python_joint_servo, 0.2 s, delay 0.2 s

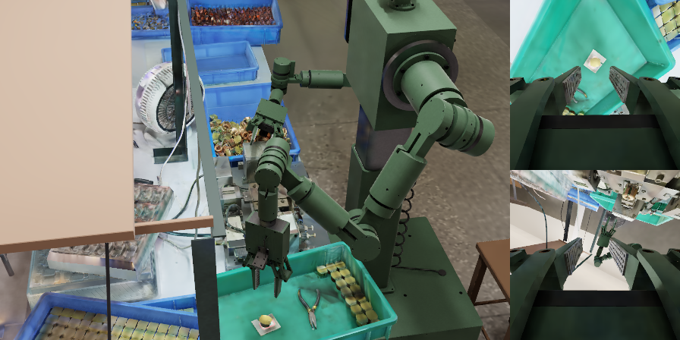R joints 93 -111 91 93 70 -73 -104, 362 -25 214, 33 94 6, -89 33 -32, 44. L joints -119 -80 104 -107 -20 132 -76, 427 467 147, 0 0 -100, 82 -58 0, 47. Camera 616 1510 1346, -12 -77 -62, -99 15 0
right.servo_j([1.622, -1.944, 1.595, 1.625, 1.229, -1.272, -1.817])
right.gripper.move(0.044)
left.servo_j([-2.074, -1.403, 1.811, -1.875, -0.349, 2.309, -1.331])
left.gripper.move(0.047)

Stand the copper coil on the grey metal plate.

finish()
